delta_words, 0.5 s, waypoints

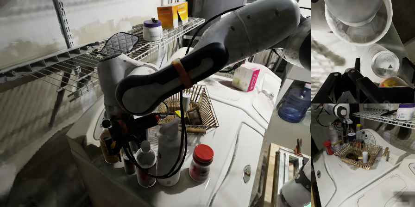R -92 519 402, 9 98 -17, -87 0 -49, 64. Camera 593, 0 59 81, 100 0 0

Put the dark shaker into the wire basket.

R left 2 down 16 near 4 tipaway 0 close 1
